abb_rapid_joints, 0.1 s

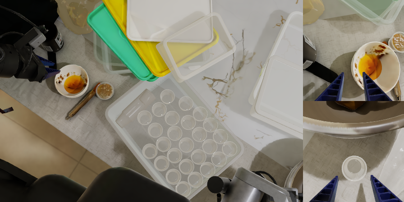R joints -57 -71 76 -139 -47 98 61, 249 -305 61, 20 -43 -88, -90 -43 1, 53. L joints 13 58 19 -103 88 67 119, 324 391 75, 44 -41 -80, -41 -88 22, 33. Camera 147 -19 1065, 21 10 -97, 44 -90 0
T_ROB_R: MoveAbsJ [-57.5,-70.8,76.4,-138.5,-46.8,97.6,61.3], vmax, fine, tool0;
T_ROB_R: g_MoveTo 53.2;
T_ROB_L: MoveAbsJ [13.3,57.8,19.4,-102.8,87.7,67.5,119.4], vmax, fine, tool0;
T_ROB_L: g_MoveTo 32.8;

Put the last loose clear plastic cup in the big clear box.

T_ROB_R: MoveAbsJ [-56.6,-71.1,76.6,-137.4,-45.9,96.4,60.2], vmax, fine, tool0;
T_ROB_R: g_MoveTo 54.4;
T_ROB_L: g_MoveTo 32.3;
